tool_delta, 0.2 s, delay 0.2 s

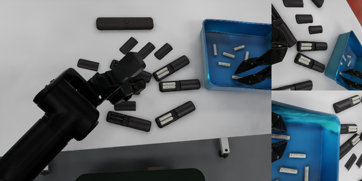R 476 847 358, -53 85 -3, -4 1 100, 20. L 137 820 311, 61 69 40, 55 0 -84, 0. Camera 872, 14 94 32, 99 -14 0

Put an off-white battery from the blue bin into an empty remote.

R494501506500499500483 L500500500500500500500
